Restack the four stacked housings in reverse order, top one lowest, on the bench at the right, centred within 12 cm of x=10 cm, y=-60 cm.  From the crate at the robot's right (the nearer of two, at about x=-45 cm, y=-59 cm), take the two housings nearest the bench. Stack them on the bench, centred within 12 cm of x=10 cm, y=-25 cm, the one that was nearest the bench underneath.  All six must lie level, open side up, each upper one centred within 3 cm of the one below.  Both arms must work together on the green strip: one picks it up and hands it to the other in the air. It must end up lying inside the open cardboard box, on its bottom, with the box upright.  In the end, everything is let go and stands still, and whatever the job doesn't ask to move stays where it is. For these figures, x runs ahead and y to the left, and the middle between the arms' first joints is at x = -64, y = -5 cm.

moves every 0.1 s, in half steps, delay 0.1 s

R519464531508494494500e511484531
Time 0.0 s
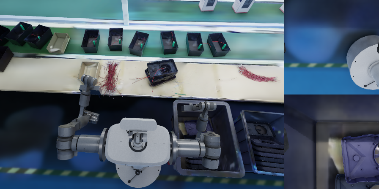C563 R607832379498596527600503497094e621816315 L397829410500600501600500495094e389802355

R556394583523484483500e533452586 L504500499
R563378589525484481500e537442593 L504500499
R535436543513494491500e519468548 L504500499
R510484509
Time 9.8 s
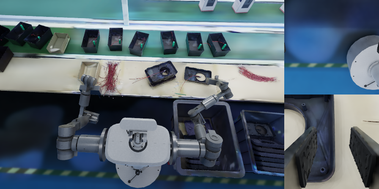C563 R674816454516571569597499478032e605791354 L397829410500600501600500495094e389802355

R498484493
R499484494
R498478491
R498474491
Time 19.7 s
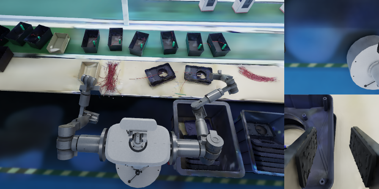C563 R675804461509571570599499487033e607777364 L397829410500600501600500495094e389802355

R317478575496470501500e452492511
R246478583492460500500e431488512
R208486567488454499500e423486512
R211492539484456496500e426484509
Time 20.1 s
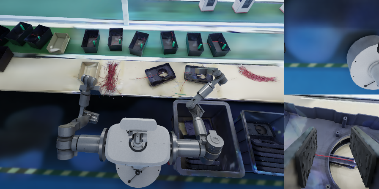C563 R633801475493574567599500510033e597776366 L397829410500600501600500495094e389802355

R242502510483462494500e433486506
R302508493485470494500e448488504
R381508490491482496500e467492500
R456502496497494497500e486498499
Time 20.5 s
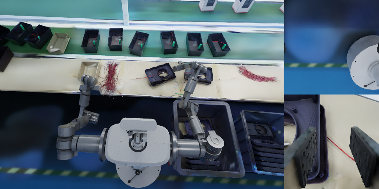C563 R584802477480581555594500535033e585773367 L397829410500600501600500495094e389802355

R492500498
hold
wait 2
R500512502
R500524502
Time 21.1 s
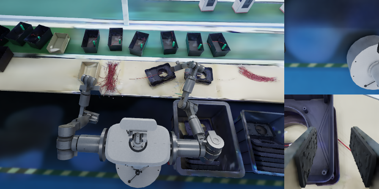C563 R581802477479582554593500536033e583773367 L397829410500600501600500495094e389802355

R502528500
R502530500
R500530500
R500528500
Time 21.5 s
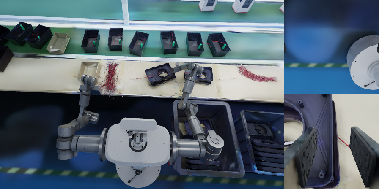C563 R582808477480582553593500536033e584776365 L397829410500600501600500495094e389802355

R500528500
R500520500e512512495
R500518500e512512495
R502518500
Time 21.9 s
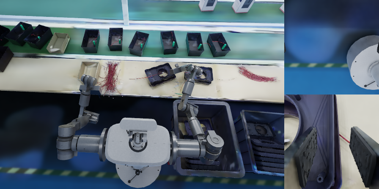C563 R581813477479582553593500536033e584778364 L397829410500600501600500495094e389802355

R500518500
R500518500
R500514498
R500508498500498500468
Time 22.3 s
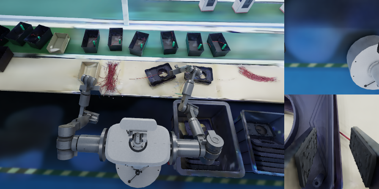C563 R581816477480582553593500536033e585780363 L397829410500600501600500495094e389802355

R500502500500498500468
R502500500500500500487
hold
hold
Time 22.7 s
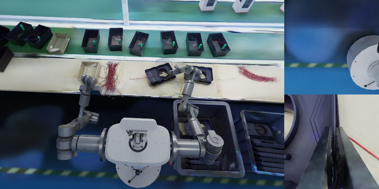C563 R582817477479582553593500537002e585780363 L397829410500600501600500495094e389802355

hold
R500488500
R500476500
R500470502
R500470502
R500474500
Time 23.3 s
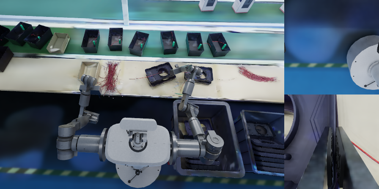C563 R582814477479582553593500537002e585778364 L397829410500600501600500495094e389802355

R500486500
hold
hold
hold
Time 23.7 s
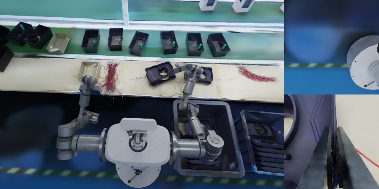C563 R582811477479582553593499537002e586777365 L397829410500600501600500495094e389802355

R522492503502504500499e504498501
R582476511504514499499e515492506
R653458512507526498499e528480513
R717446503509538498499e541472518
R756452480506546499499e549466518
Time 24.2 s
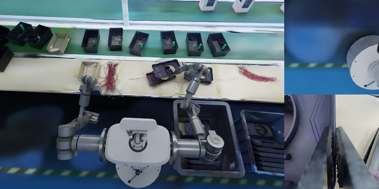C563 R604805478487581558597498524002e590774367 L397829410500600501600500495094e389802355

R765470449502548500499e553464517
R747490422498546501499e552466515
R704508412495540505499e547470511
R654516416494532507499e537476507
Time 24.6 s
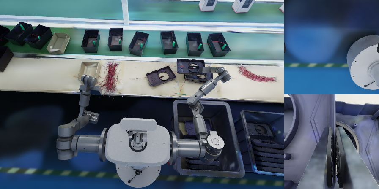C563 R658800466508581559599498490002e600768370 L397829410500600501600500495094e389802355

R587512445497520503499e522486503
R532506479498508501499e508494502
R505502497
hold
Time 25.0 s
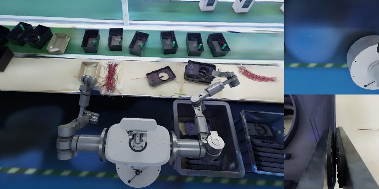C563 R674802457513582556598499478002e604765371 L397829410500600501600500495094e389802355

hold
hold
R500512500
R500524500
R500526500
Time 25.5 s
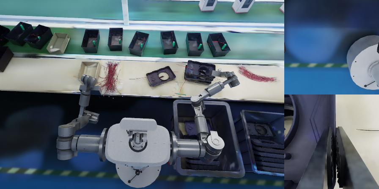C563 R675803457513582556597500478002e605765370 L397829410500600501600500495094e389802355

R500520500e516534483
R500516500e521536480
R502510499500500498531
R500504498500500500531
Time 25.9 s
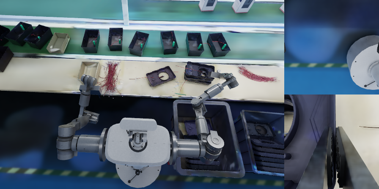C563 R674807457513582556597500478010e607770368 L397829410500600501600500495094e389802355

R500502500500500500515
hold
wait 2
R500488498
R500476498
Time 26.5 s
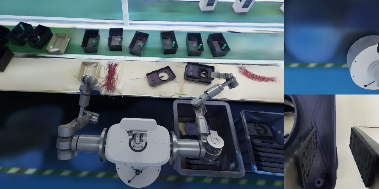C563 R674807457513582556597500477033e607771368 L397829410500600501600500495094e389802355

R500472500
R500472502e521500499
R500470500e526502496
R507470498
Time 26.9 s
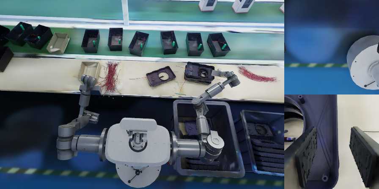C563 R674801457513581557597500477033e608769368 L397829410500600501600500495094e389802355

R502472500
R500476500
R500490500e515502497
Re514508495
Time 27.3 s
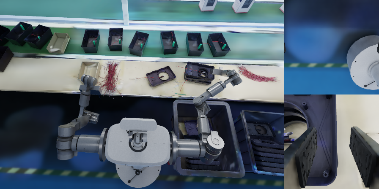C563 R674796457513581557597500477033e610768369 L397829410500600501600500495094e389802355

hold
hold
hold
R494496509500496498500e502500500
R472488530505490495500e498502500
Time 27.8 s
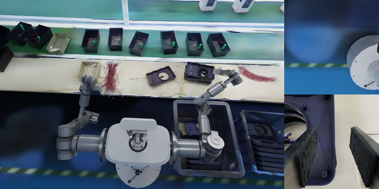C563 R674796457513581556597500478033e611769368 L397829410500600501600500495094e389802355

R441478558510484492500e492510498
R408472581513478491500e491512496
R375476591514470491500e489516495
R348486593514466493500e487518495
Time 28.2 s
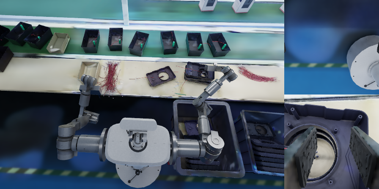C563 R659791471509576564599495491033e610771368 L397829410500600501600500495094e389802355

R328502582512464495500e487520493
R310520569509462498500e486524490
R309538549505466503500e486524490
R316554530503468505500e488526489
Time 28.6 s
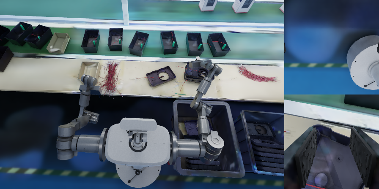C563 R621792488493570571598493518033e607775366 L397829410500600501600500495094e389802355

R337564512501472506500e490524489
R358566501496476507500e492520490
R386562493494482507500e496516493
R422546489497488505500e498514493
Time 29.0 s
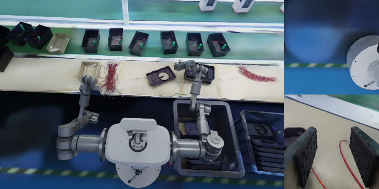C563 R588806490476570567593497537033e605780364 L397829410500600501600500495094e389802355

R455530491498492501500e497510495
R484514496e499504498
R498504500
hold
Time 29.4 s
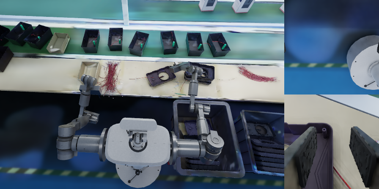C563 R579811489471571564591499541033e604781364 L397829410500600501600500495094e389802355

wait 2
R500512502
R500524502
R500528502
R500530502
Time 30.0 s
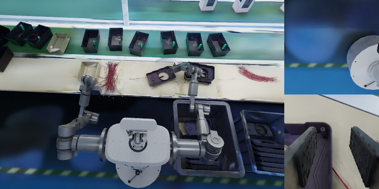C563 R579814489471571565591499541033e604782363 L397829410500600501600500495094e389802355

R500530500
R500528500
R498526501
R498520501
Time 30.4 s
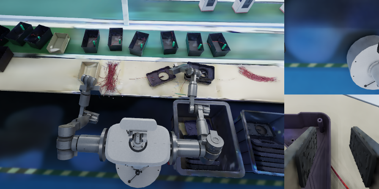C563 R579820490471571565591499541033e604783362 L397829410500600501600500495094e389802355

R500518500
R500520500e487508495
R500520500e487506495
R498516500
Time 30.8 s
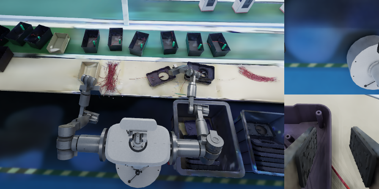C563 R579824490471571565591499541033e603784362 L397829410500600501600500495094e389802355

R500514498
R500508500500500500468
R500502500500500500468
R500500500500500500487
